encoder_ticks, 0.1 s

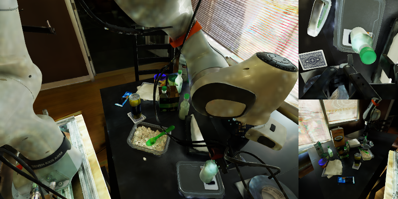R joints -17 18 -17 -126 9 144 -12, 469 -306 170, 1 0 -100, 45 89 0, 50. Camera 151 -395 629, 39 65 -65, 85 -52 -1
1860,2256,1859,617,2146,3686,1917,50

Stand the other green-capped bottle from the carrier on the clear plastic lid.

1880,2165,1847,569,2096,3643,1962,50
